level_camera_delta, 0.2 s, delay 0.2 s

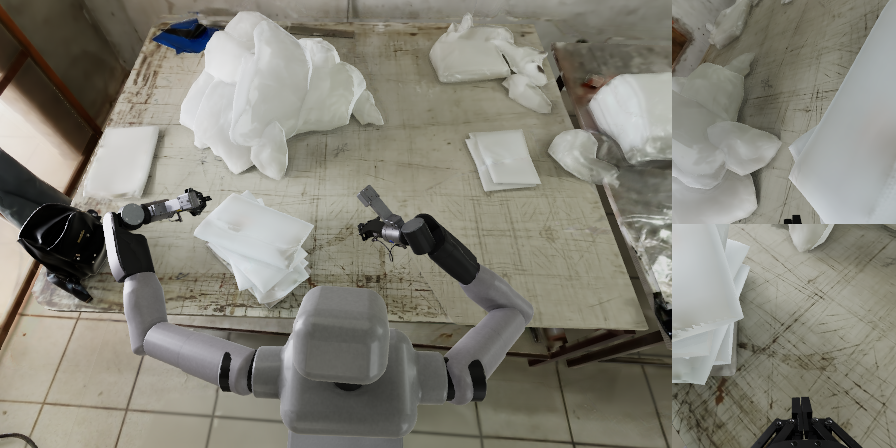R 63 984 548, -49 72 49, 73 4 68, 0. L -436 999 666, 54 57 62, 26 58 -77, 0. Camera 1253, -1 87 49, 100 1 0

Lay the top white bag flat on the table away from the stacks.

R375508471496488499500 L484498509511535541500
